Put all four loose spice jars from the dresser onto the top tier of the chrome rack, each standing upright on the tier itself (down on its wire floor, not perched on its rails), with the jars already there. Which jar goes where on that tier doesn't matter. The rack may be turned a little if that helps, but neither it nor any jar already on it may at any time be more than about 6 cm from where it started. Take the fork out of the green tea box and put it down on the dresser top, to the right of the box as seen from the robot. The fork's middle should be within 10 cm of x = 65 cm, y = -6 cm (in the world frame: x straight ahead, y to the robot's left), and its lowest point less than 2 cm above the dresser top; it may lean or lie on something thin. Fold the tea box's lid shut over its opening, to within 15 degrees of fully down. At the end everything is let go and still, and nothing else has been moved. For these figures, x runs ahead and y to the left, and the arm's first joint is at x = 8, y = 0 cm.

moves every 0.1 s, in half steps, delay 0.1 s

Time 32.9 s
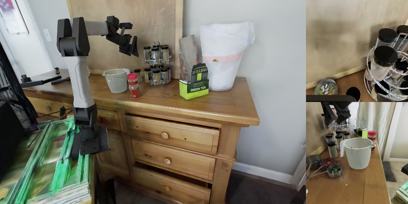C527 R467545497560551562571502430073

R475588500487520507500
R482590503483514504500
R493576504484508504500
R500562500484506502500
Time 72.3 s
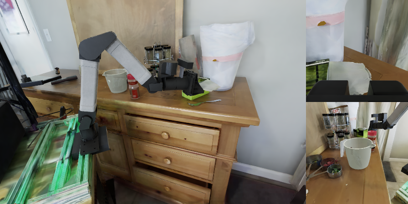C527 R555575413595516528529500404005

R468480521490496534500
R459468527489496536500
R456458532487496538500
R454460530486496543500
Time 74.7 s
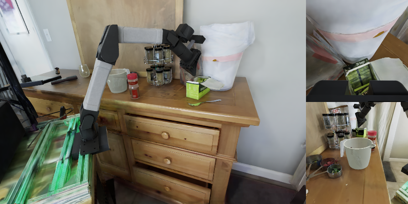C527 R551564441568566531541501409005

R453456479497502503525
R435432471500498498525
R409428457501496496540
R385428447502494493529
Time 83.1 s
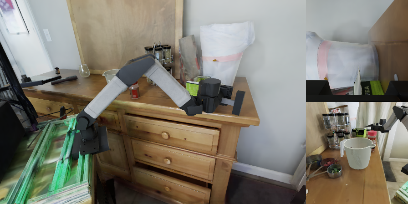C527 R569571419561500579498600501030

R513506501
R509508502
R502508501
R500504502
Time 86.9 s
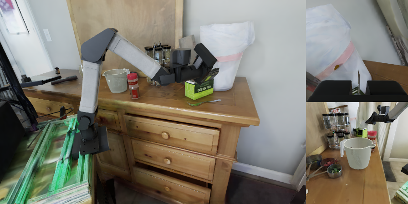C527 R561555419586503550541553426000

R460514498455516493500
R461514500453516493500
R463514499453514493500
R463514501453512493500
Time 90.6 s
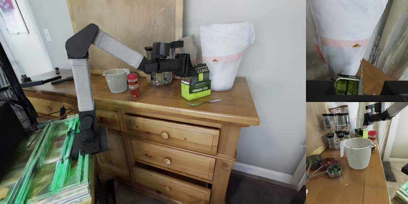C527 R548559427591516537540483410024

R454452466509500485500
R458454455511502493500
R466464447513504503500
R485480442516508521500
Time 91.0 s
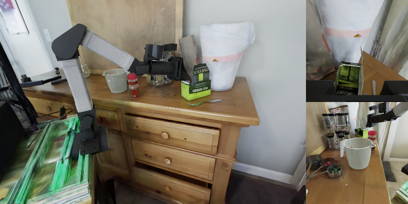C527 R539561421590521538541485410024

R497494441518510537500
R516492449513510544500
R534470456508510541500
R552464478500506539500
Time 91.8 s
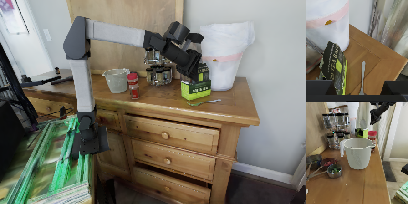C527 R545558410575559531536503407024

R564482525484498527500
R569478534488498511500
R575476537491496498500
R554486519494500493500
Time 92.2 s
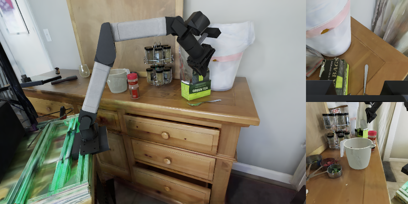C527 R554556415563572530538505408024

R543492506495502489500
R530494496495504489500
R536488497496504484500
R541484498497502482500
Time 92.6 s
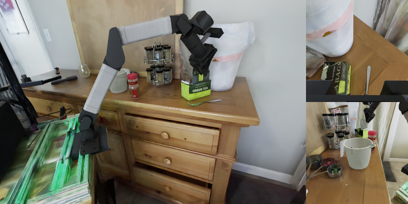C527 R555556417560574530539505408024

R543482499497502482500
R542482502499502482500
R540482502500502484500
R532482504500502485500
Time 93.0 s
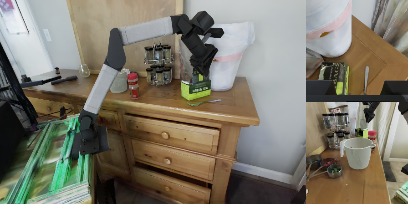C527 R556557416561574528539503408024

R526482506503500487500
R518484506503500489500
R509490504502500493500
R503496503
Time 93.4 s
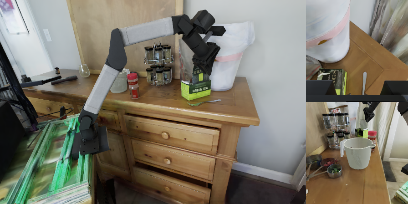C527 R560555416565570528538501408024

hold
R494502501
R494504500
R494502500
R494502500
R494504500
R494504500
R494502500
R494504500
R487500516
R481498530499502504500
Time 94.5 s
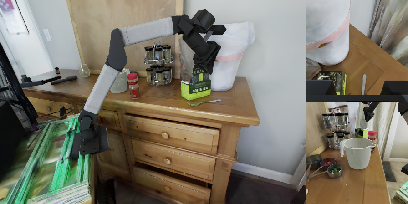C527 R560554417566569528538501408024

R477494547
R475492554
R476494553502506500500
R481498546501508498500
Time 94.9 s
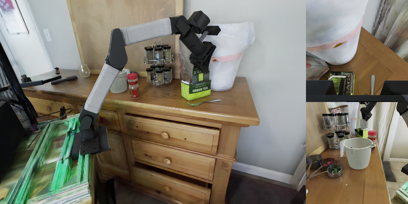C527 R558555425565570529540500409024

R485508539503508495500
R490504535503508489500
R497494530506506484500
R503484526508504482500
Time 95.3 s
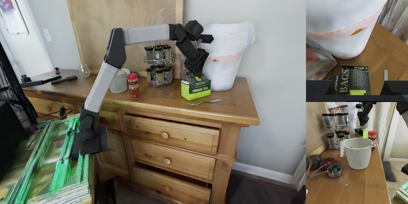C527 R552564433561574527540500408024

R509480518510504481500
R510486514508504483500
R506498507506504490500
R503512503503502495500
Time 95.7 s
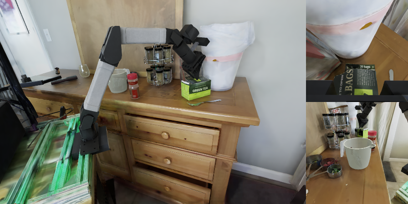C527 R551566435564572528540500408024

R501510504
R500510502
R500510502
R499510502
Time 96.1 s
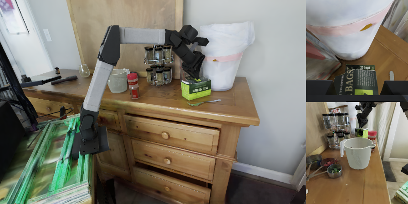C527 R552566436566570529540500408024

R491484498
R484458496
R466436486501502498518
R449412478504502491518
R421408466507502486532
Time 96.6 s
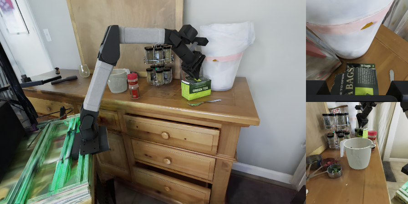C527 R550565435565571528540500408039

R402412457506502484521
R416418462508502483522
R441424472508502483506
R478444487507502486505
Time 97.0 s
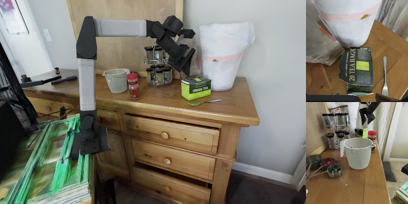C527 R534555429567568529540500408072

R495466495506502490500
R504480499504502493500
R504484499503502495500
R504482499502502493500
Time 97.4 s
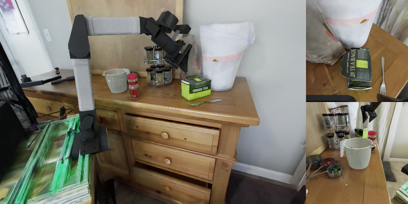C527 R532552428569566530540500408074

R504480499504502493500
R504480499504502493500
R504482499503500495500
R501484498
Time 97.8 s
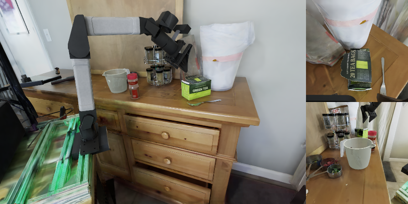C527 R532551428570565530540500408074

R501488498
R502490500
R500490500
R500492502
R500492502
R500494502
R502494501
R502494501
R502494501
R500496500
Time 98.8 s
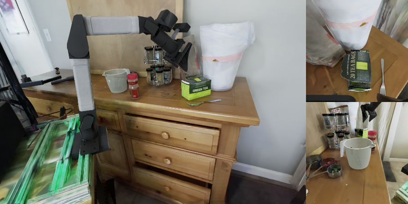C527 R532550428571564531539500408074

hold
hold
hold
hold
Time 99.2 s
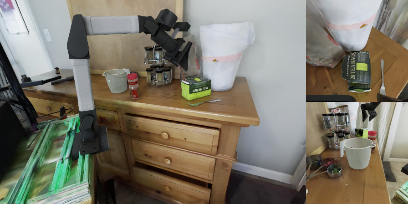C527 R532549428571563531539500408074

hold
hold
hold
hold
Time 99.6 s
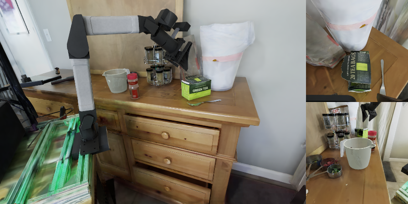C527 R532549428571563531539500408074

hold
hold
hold
hold
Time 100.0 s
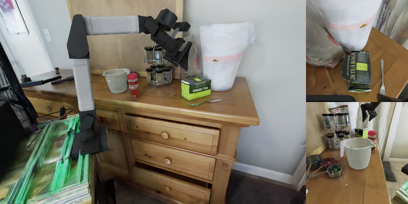C527 R532549428571563531540500408074

hold
hold
hold
hold
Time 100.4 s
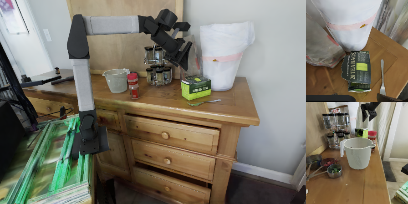C527 R532549428571563531540500408074

done
